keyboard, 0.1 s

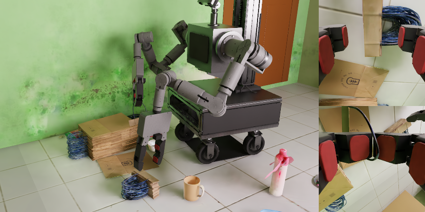R -128 669 1805, 3 83 -55, 22 -54 -81, 1. L -58 839 1441, -16 99 -1, -76 -13 -64, 106. Camera 994, 0 34 94, 100 0 0

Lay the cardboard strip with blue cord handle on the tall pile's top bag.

R> a21 f4 w8 i2 e7 l2 x1
